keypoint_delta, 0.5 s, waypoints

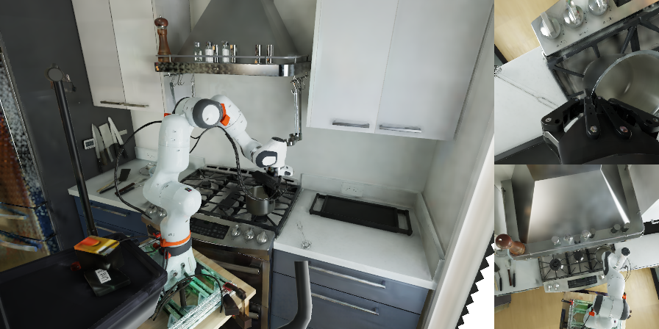R 123 723 1272, -7 100 6, -66 -9 75, 7. Camera 857, 0 38 93, 100 0 0

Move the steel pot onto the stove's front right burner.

R503507502494500508503501497
